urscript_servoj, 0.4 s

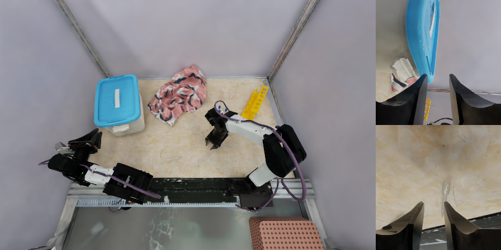R joints 35 91 56 -49 -1 76, 206 -118 60, 5 9 -99, -67 -74 -10, 25. L joints 74 47 14 24 71 -81, 216 423 215, 100 5 -7, 7 -1 100, 28. Camera -108 -23 859, 48 3 -87, 0 -100 -3
servoj([0.6034, 1.5900, 0.9743, -0.8558, -0.0216, 1.3245]) # right
rq_move(184) # right
servoj([1.2944, 0.8243, 0.2373, 0.4232, 1.2449, -1.4134]) # left
rq_move(175) # left

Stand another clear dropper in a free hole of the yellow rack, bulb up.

servoj([0.6143, 1.6027, 0.9996, -0.9727, -0.0641, 1.3777]) # right
rq_move(173) # left
